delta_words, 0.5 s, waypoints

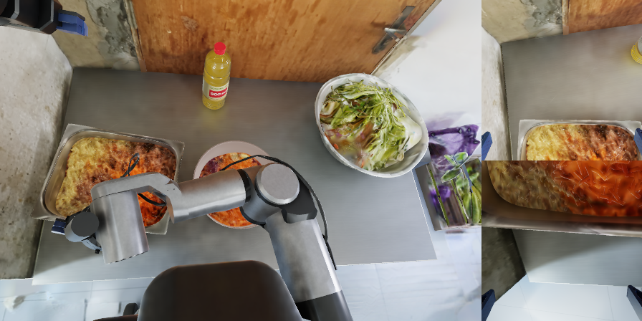R -241 710 70, -45 89 0, 88 44 -16, 100. L -255 383 370, 3 82 56, 100 1 -7, 101. Camera 876, 15 92 37, 99 -16 0

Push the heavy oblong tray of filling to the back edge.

R right 1 down 33 away 2 tipaway 0 open 1
